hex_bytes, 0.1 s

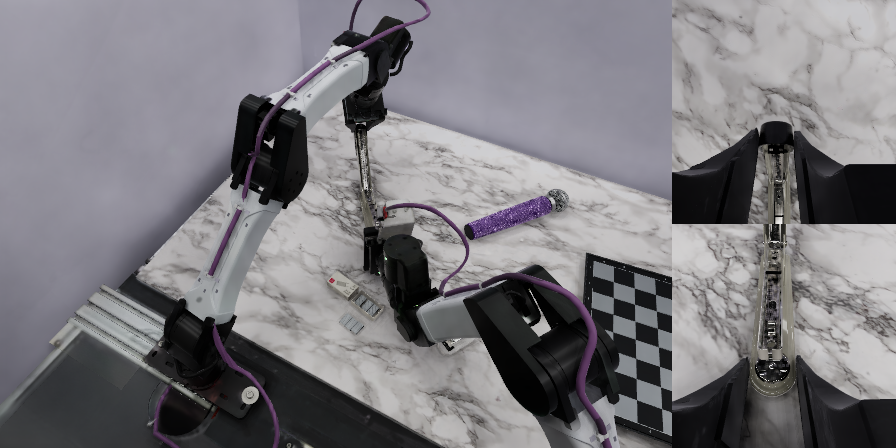R 83 709 509, -15 23 96, 99 -1 16, 37. L 48 602 742, -9 80 59, 99 -1 17, 28. Camera 726, 0 79 61, 100 1 0

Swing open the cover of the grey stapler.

800800800800800800FFF8017FD808806811808B71
